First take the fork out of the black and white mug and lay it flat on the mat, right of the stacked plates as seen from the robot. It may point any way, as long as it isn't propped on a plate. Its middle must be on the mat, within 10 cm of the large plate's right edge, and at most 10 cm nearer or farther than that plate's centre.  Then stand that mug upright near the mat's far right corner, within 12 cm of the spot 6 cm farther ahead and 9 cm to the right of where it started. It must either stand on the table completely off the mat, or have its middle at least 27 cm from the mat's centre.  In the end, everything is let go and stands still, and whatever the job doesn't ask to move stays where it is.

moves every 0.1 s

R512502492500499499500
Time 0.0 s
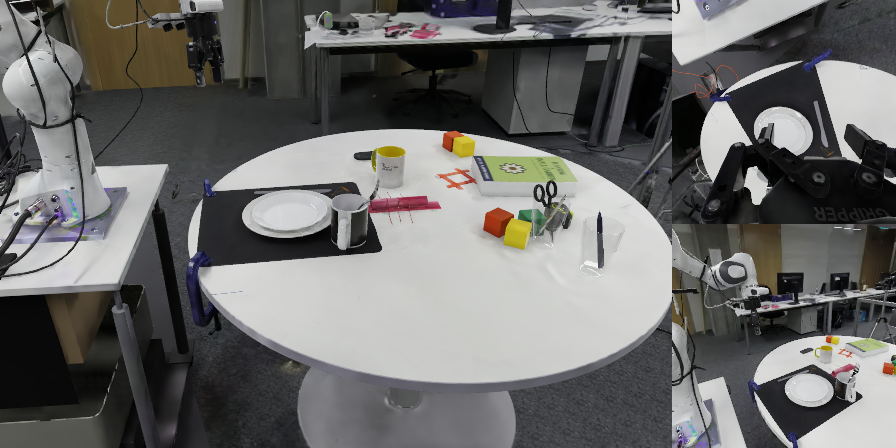C530 R422610599508598481525516596086e309515570

R524505484501498498500
R544509470502497495495
R560514458502495494495
R569517450502494494491
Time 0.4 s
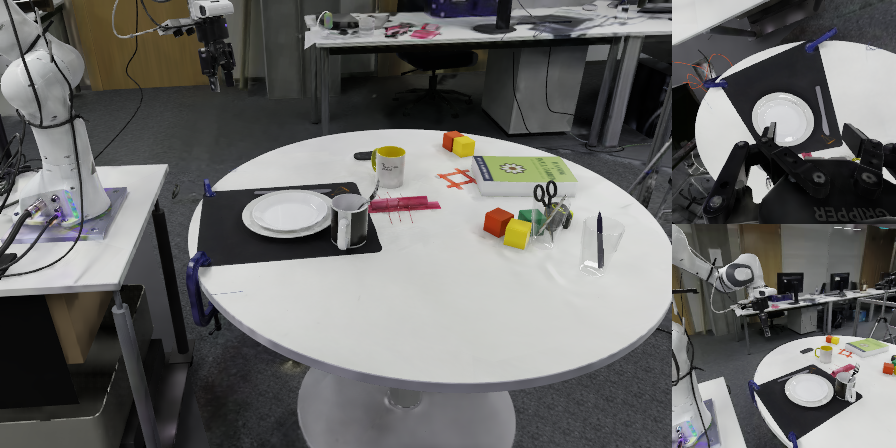C530 R434611591515598484523513596081e315513571

R572520449502494495500
R573519450502493495493
R575517452502493494500
R577516453502493494494
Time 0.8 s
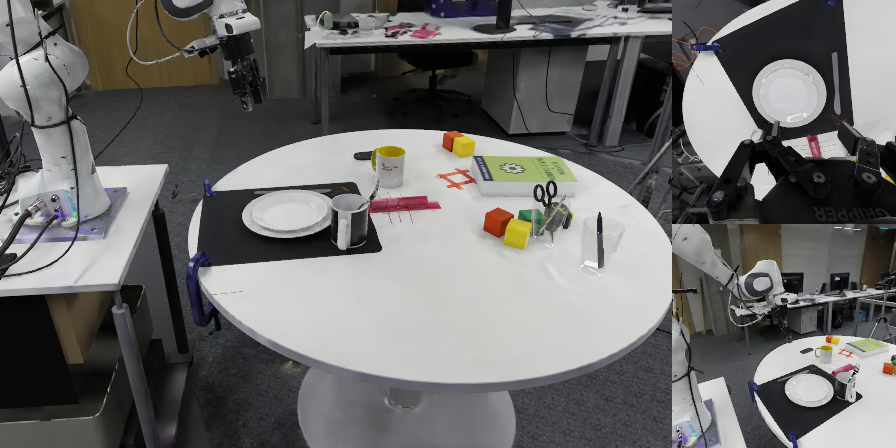C530 R454617577522597488519508598074e331510570

R578516453502493494500
R579516452502493494495
R580517452501493494500
R581518451501493494495
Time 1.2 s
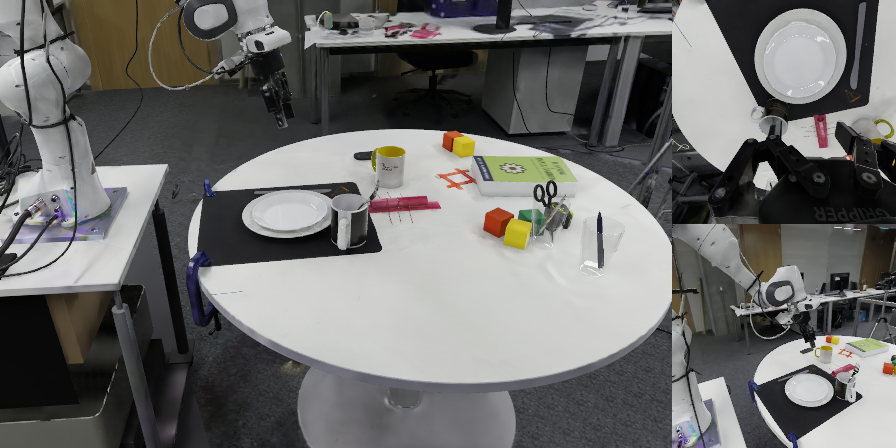C530 R475621563530595492514504599068e350510566

R581520452501493493500
R581523453501493493494
R581526454502493493500
R575530462502494495495
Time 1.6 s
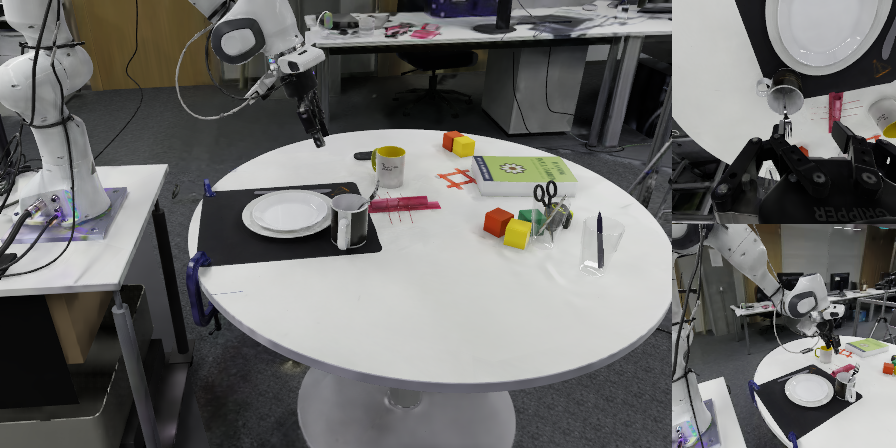C530 R496627549537593495509502600061e370515559

R569533468502495495500
R556530477502496496500
R546526484502496497500
R531515490501497498500
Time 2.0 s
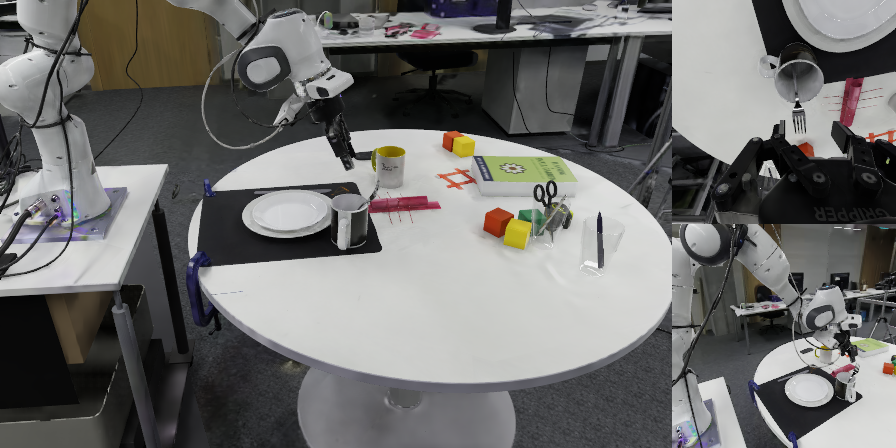C530 R511636542539592497505501600060e384522554

R520506495
R512500498
R507497499
R505497499
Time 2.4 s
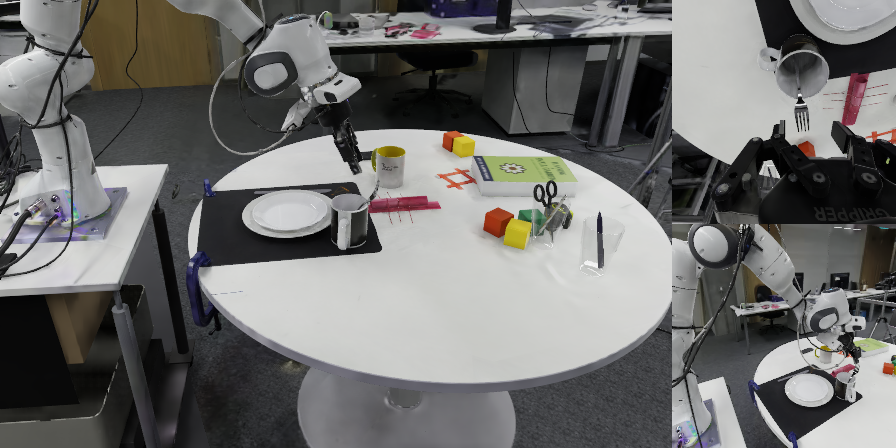C530 R514637542540592497505501600060e387524553

R504498500
R503499499
hold
hold
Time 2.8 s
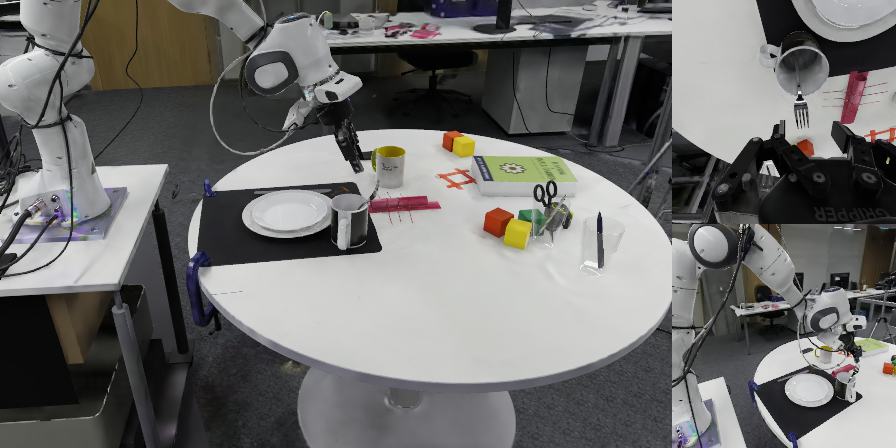C530 R514637542541591498504500600060e387525553

hold
hold
hold
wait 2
R508517500500498500500
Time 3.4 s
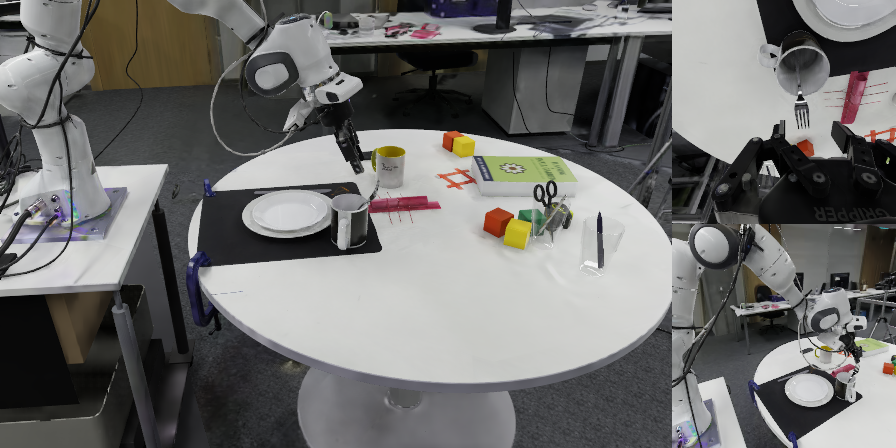C530 R515637541541591498504500600060e388526552

R516534499500495500500
R522546498500494500500
R526553497501494500500
R524544497500495499500
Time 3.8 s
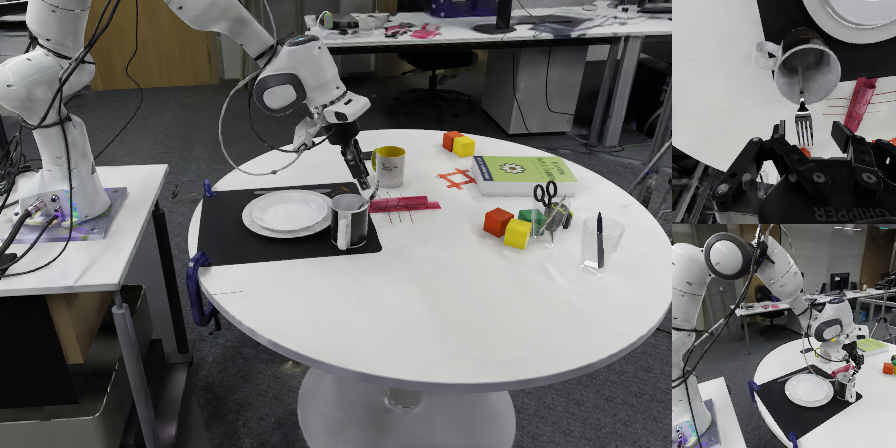C530 R518647541540592501499500600060e394531550

R520533498500497499500
R515519499
R510508500
R506501500
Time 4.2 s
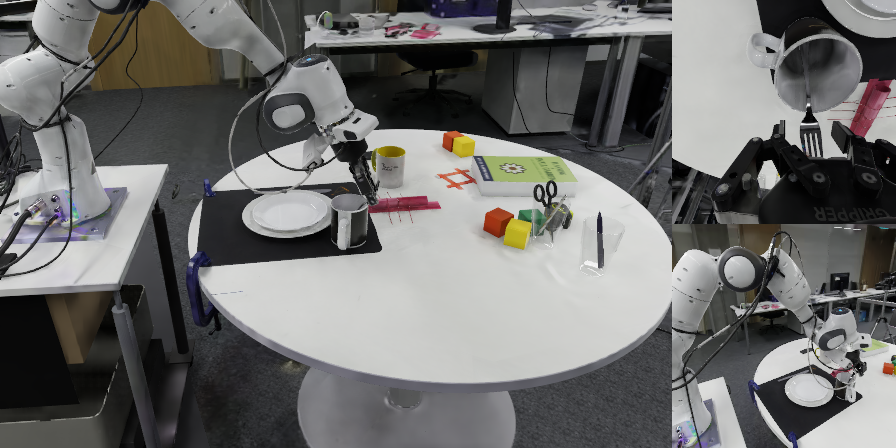C530 R523656541541591502497499600060e400538548

R503499500
R501499501499499500460
R500500501499499500460
R500501501499499500460
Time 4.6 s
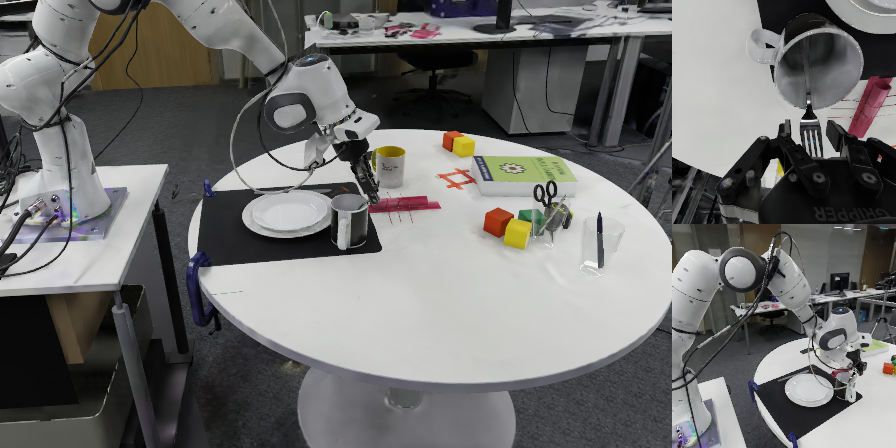C530 R524656541541591502497499600048e401538548

R500501500499500500460
R500501500499500500461
R500501500499500500470
R500501500499500500473
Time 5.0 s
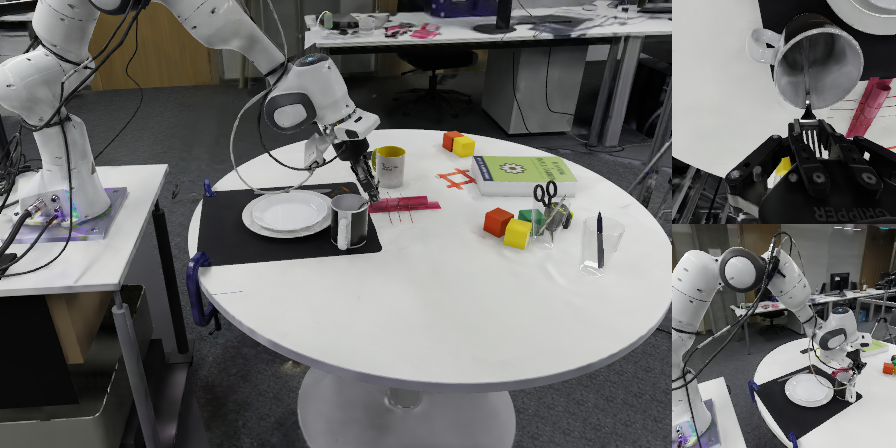C530 R524656541541591502496500600026e401538548

R499501499500501500473
R499501499500501500473
hold
hold
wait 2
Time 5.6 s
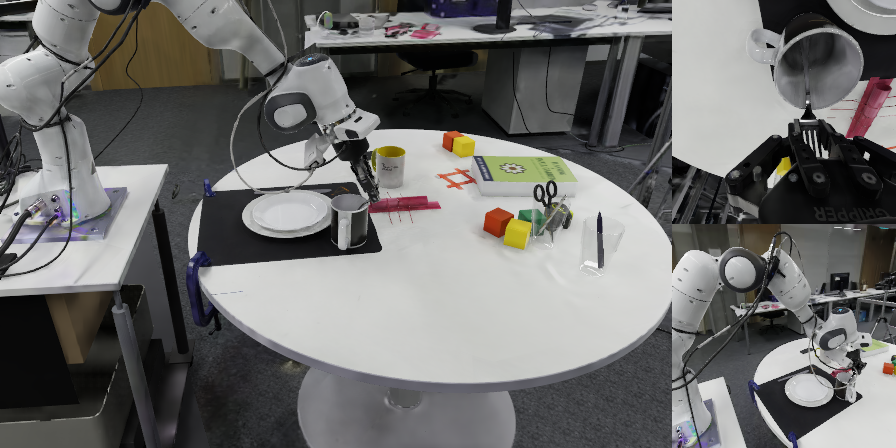C530 R524656541541591502496500600026e401538548

R501487500
R502473500
R504447500
R504423501
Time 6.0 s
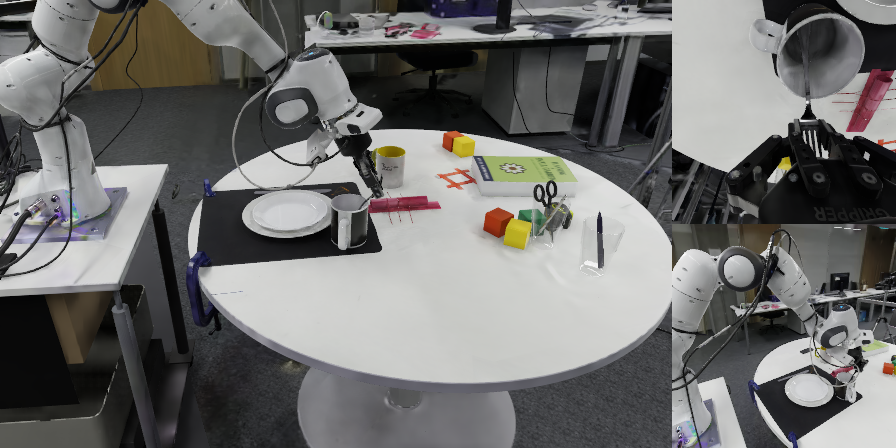C530 R525653540543590501496500600026e400537548

R500415503
R497415504501500503490
R493441505502500503490
R491467504502500503490
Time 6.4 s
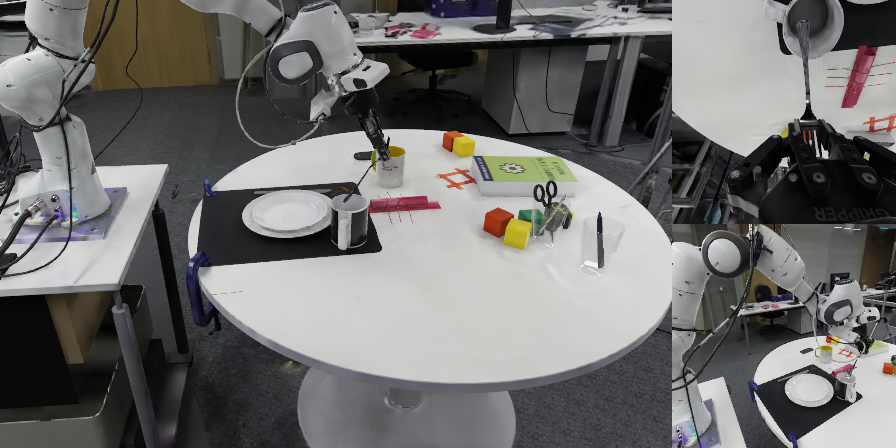C530 R528630540543590499497502600026e393529550

R491488504503500503490
R492497504503500503490
R492498504503499503490
R493498505503499502490
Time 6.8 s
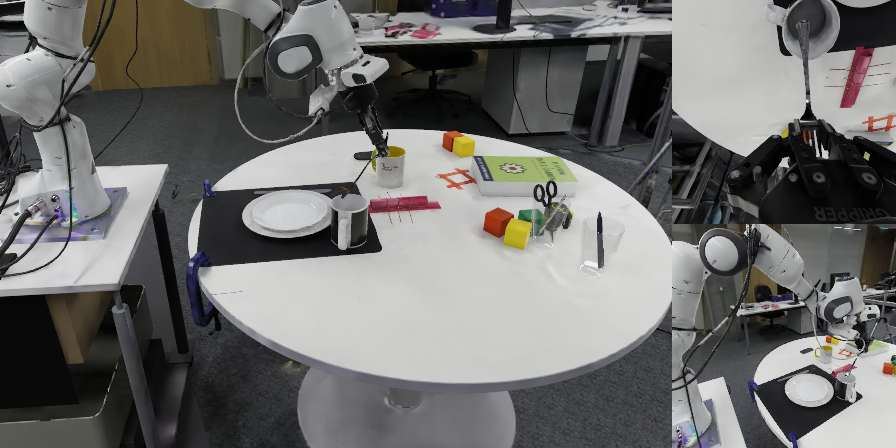C530 R527628540542591500497502600026e392528551

R494497504
R496496503
R496496501
R497496501
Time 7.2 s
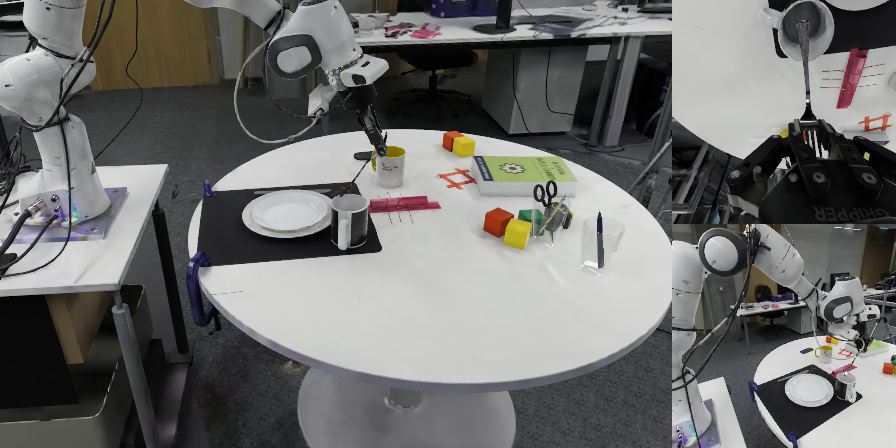C530 R527627541541591502497499600026e391528550

R497497500
R498498500
R498500500
R498501500
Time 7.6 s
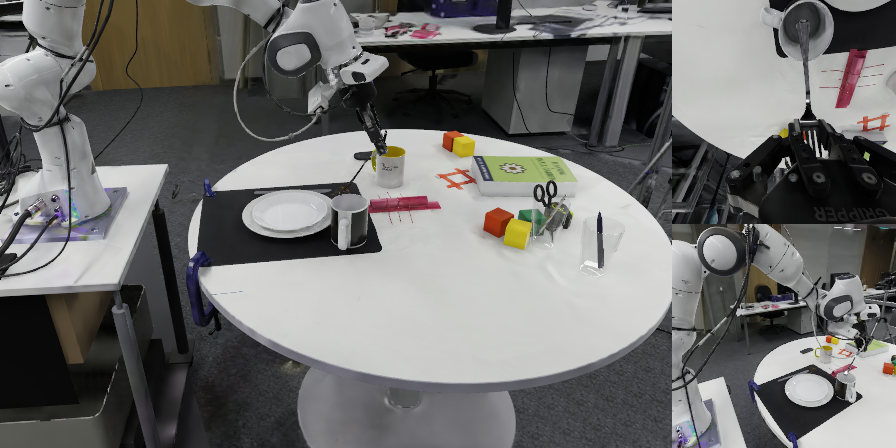C530 R526626541541591502496500600026e391528550

R498501500
hold
hold
hold
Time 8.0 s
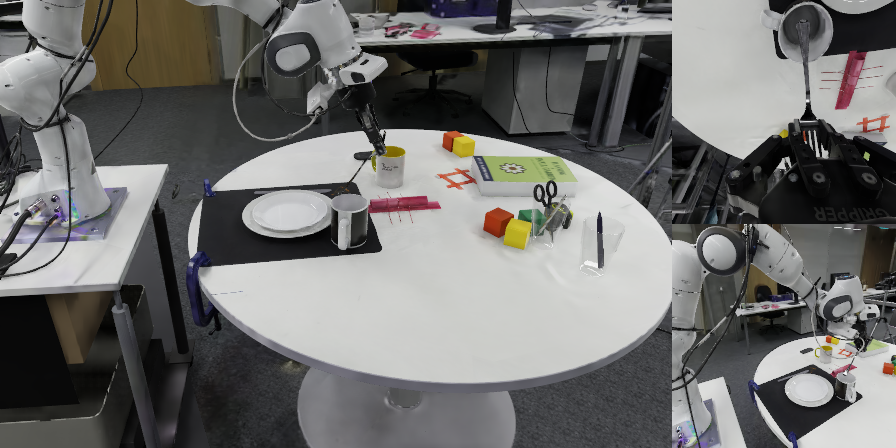C530 R526627541541591502496500600026e391528550

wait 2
R488504495500501504490
R474508490500501509490
R452515483500501517490
R435517477499501522490
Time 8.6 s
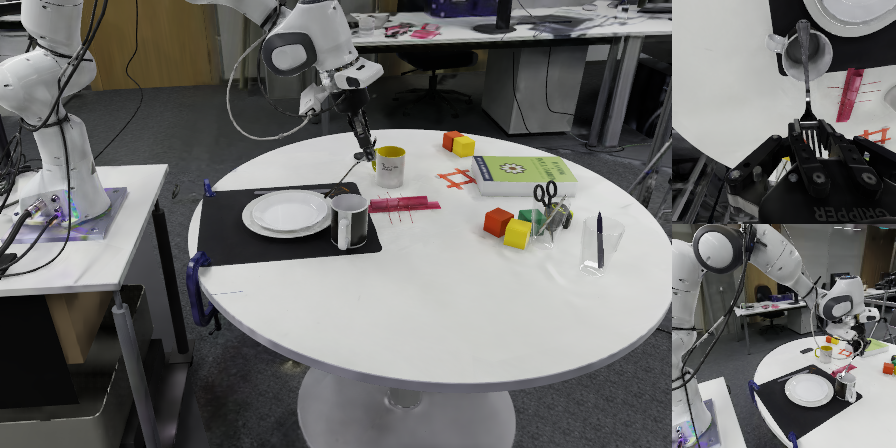C530 R517630538530595502497499600026e389526550

R425520473499501525490
R421521472499501526490
R423527473499500527490
R426534473498500527490
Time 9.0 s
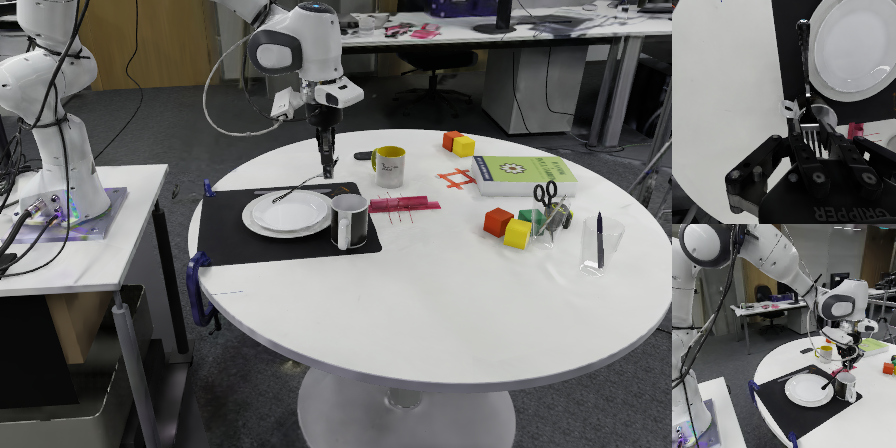C530 R494638531503600503498497600026e385524549

R441549477497500525490
R454562480497500523490
R476574486497500518490
R493583489497500515490
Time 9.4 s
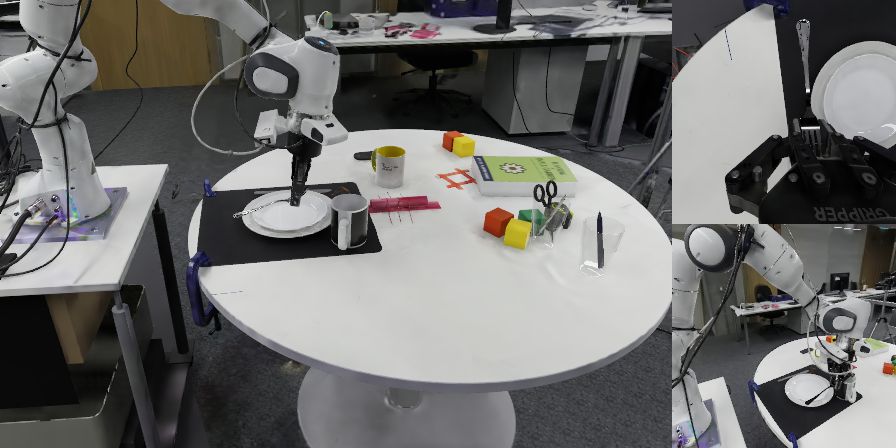C530 R477654527480598504498496600026e389528546

R506580491496500511490
R515574492496501507490
R519561491495501504490
R521551491495501501490
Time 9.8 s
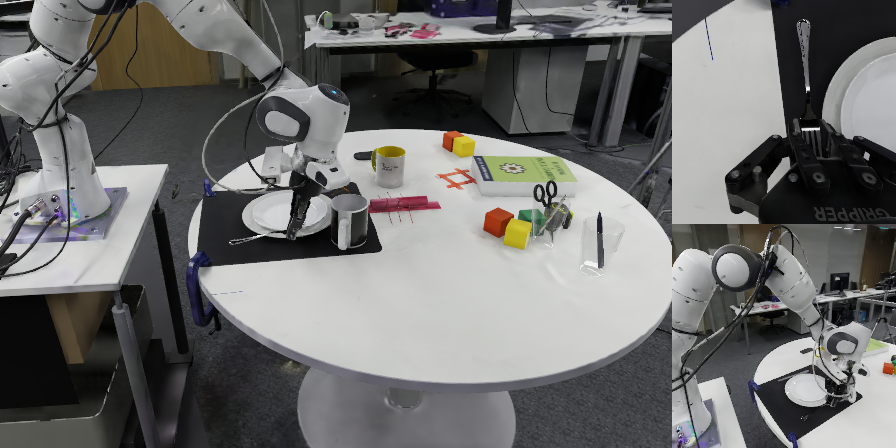C530 R475674527472596505498494600026e399538543

R520538490494501500490
R518529490494501499490
R517519490494501499490
R515513491494501499490
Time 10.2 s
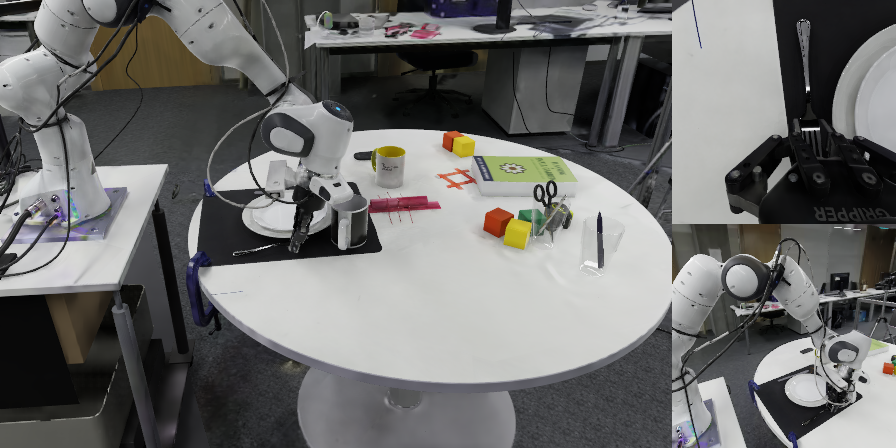C530 R476680527471596505498494600026e403543542

R515509491494500499514
R514509491494500499510
R513509491494500499510
R512509492495501499500
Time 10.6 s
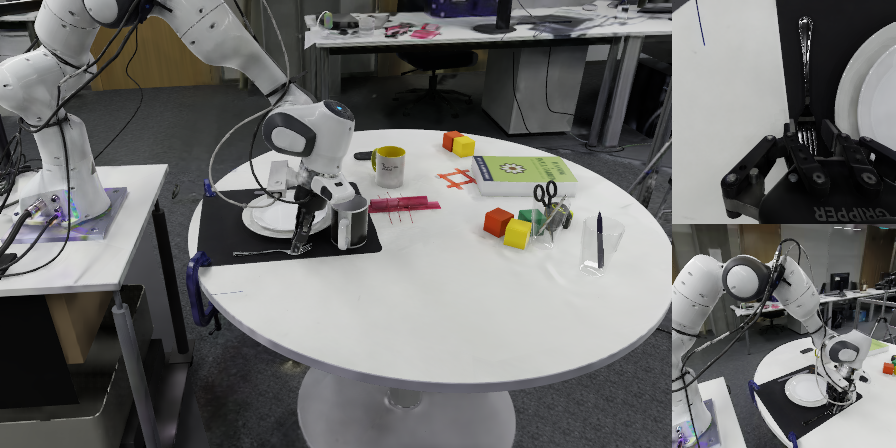C530 R477680526472596503498496600037e403543542

R511493494496500497500
R508475496497500496500
R504446497499499493500
R500421498499499491500
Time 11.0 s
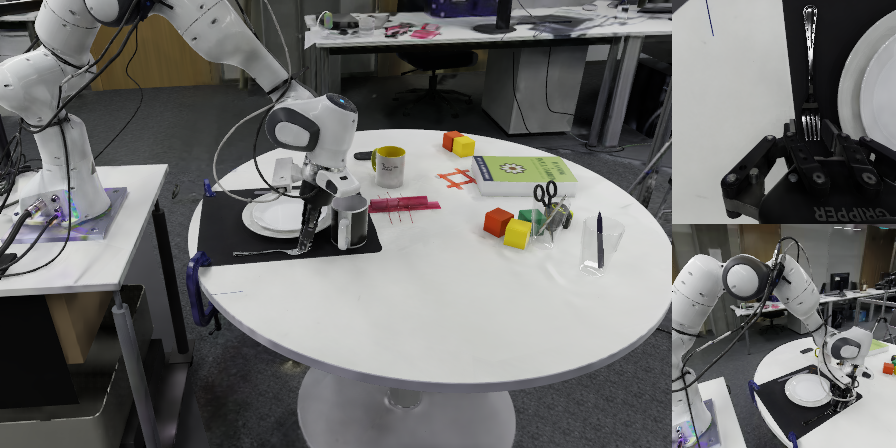C530 R482675524476597500498500600037e402541543

R502406508500498489500
R501402518502497488500
R513425540503496489500
R525452555504496490500
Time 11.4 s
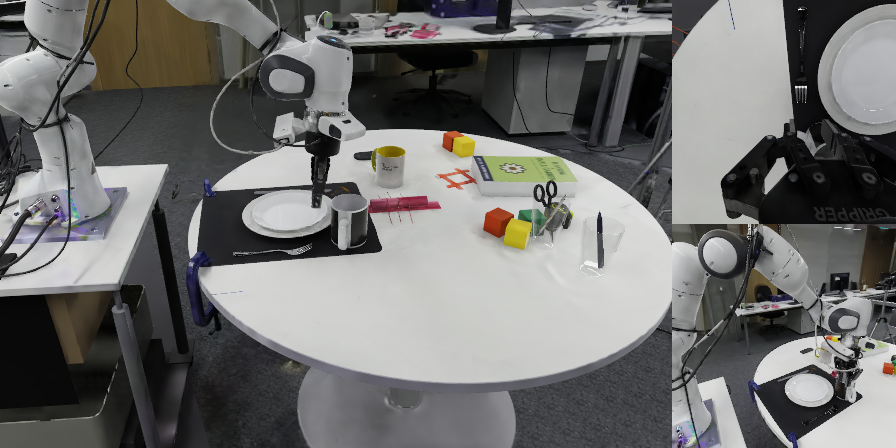C530 R489652527489599497496502600037e393530547

R535480564504496491507
R543498566503497492507
R542505554503498493506
R539507542503499494500
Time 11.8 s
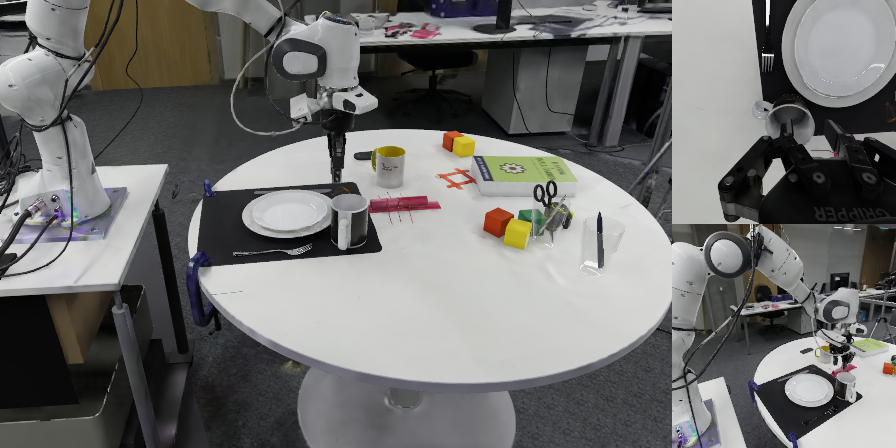C530 R502646548499600499491501600044e394530552

R526506522502500496500
R516504508
R508501500
R504499499
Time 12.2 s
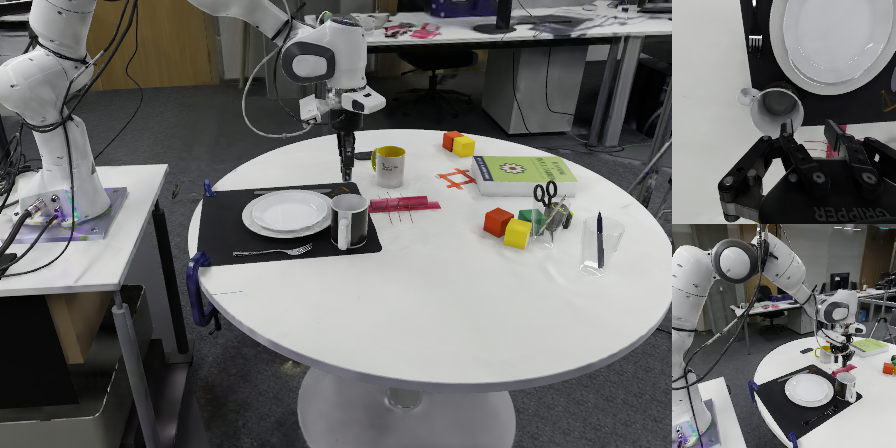C530 R506648552501600500491500600044e397533553

R502498499
hold
hold
hold
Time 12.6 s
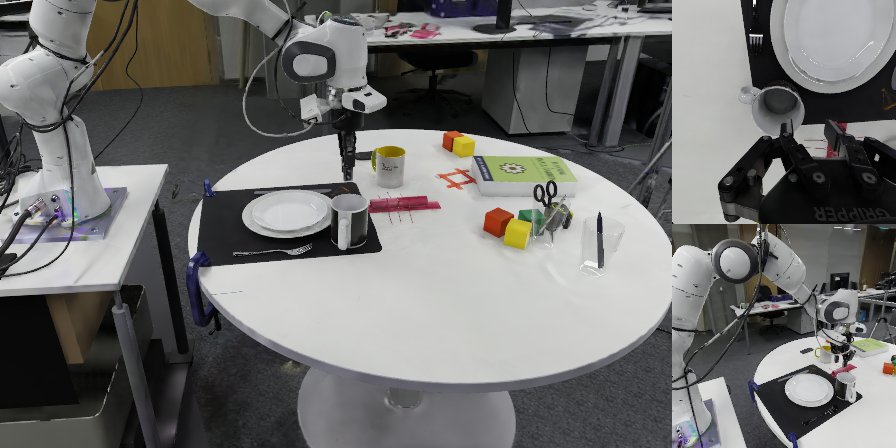C530 R507647551502600500491501600044e397533553

hold
hold
hold
hold
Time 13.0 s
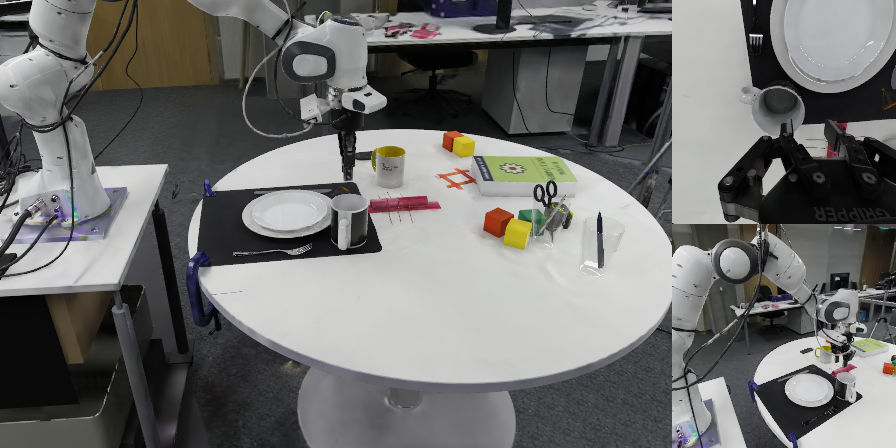C530 R507647551502600500492500600044e397533553

hold
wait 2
R499517499
R500532499
R500543499
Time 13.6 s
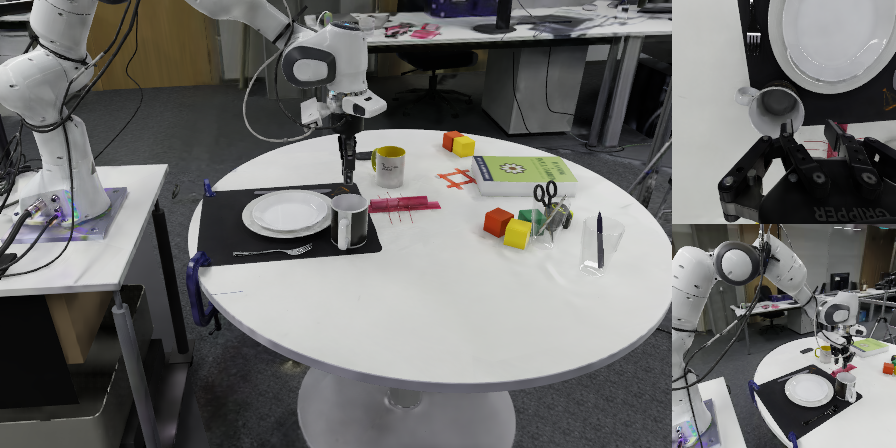C530 R507650552502600501492499600044e398534552

R500548498
R499540497
R499529496
R500515496
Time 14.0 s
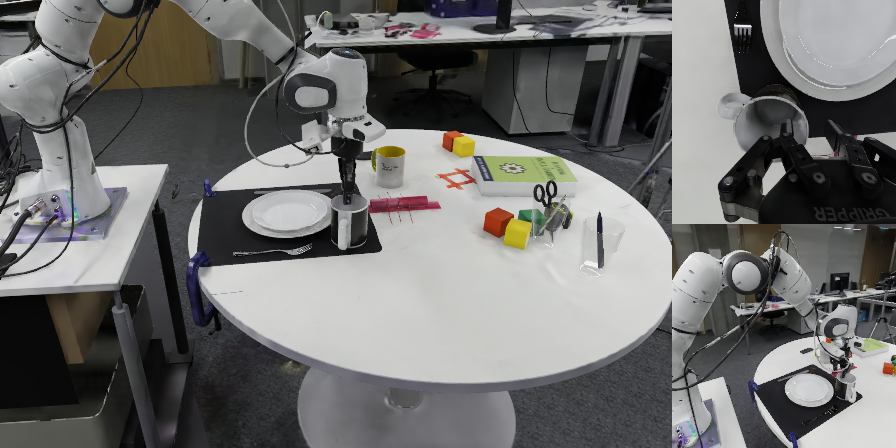C530 R507664552501600502492498600044e403540551

R500506495
R500501495
R500499495
R500499495498500500460
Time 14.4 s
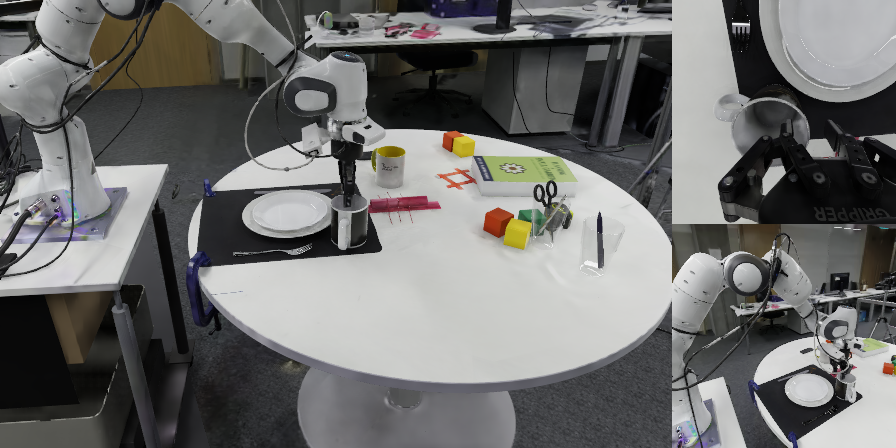C530 R507665553501600502492498600043e403540551

R500499495498500500460
R500499495498500500460
R500499496498500500468
R500499498498500500477
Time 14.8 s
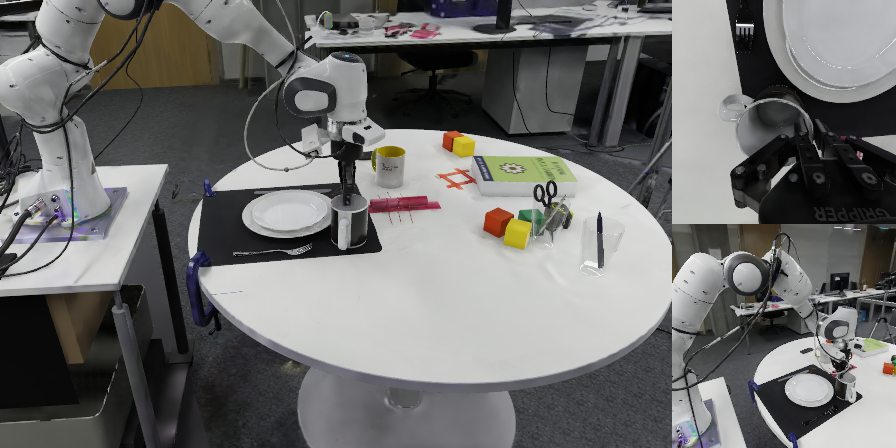C530 R507665551501600501492499600010e403540551

R500499500499500500487
R499499501499500500493
R498500502500500500494
R498500501500500500494
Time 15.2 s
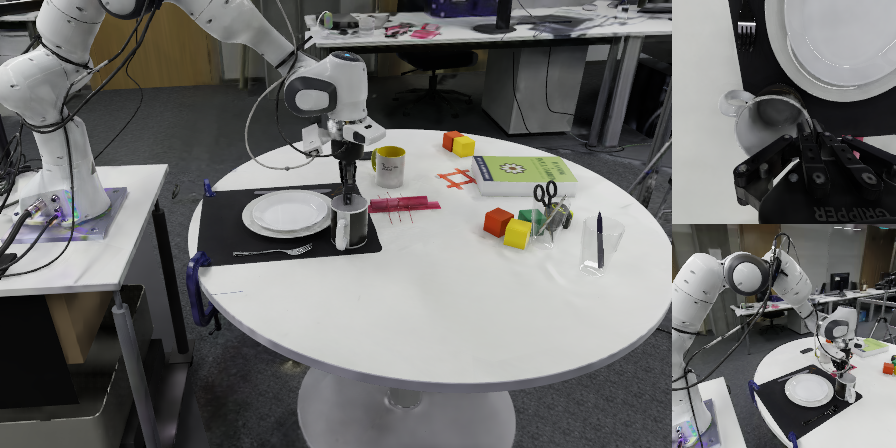C530 R507665551502600500492500600006e403540551

R498500501
R498500501
R498500501
R498500501
R498494501
R498488501
R500480499
R501472496
R501473496
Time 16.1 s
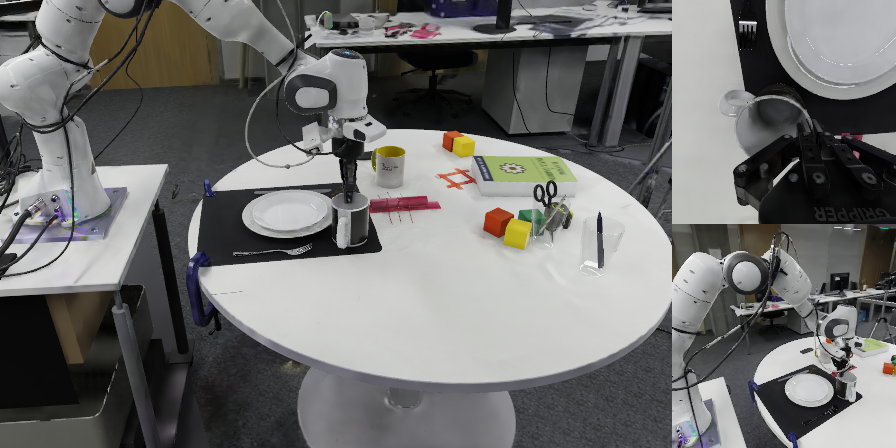C530 R508663551502600500492500600006e403540552

R499477496
R498483497
R498488498
R497490498
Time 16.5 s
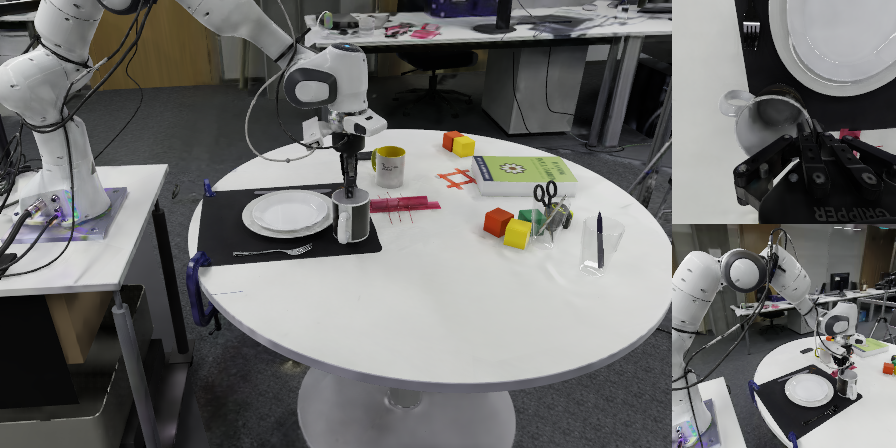C530 R508660550503600499492501600006e402538552

R497490498
R498490498
R500492499
R500495500
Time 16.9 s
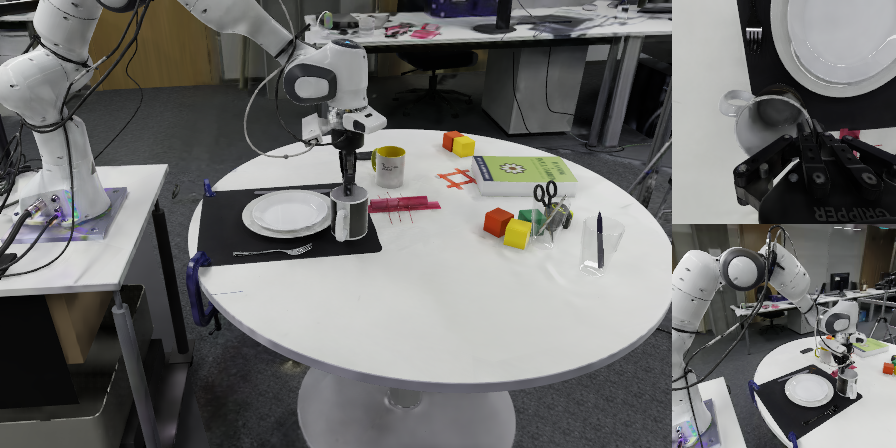C530 R507658550502600499493501600006e401537552

R501499501
R501501502
R501502502
R501502501
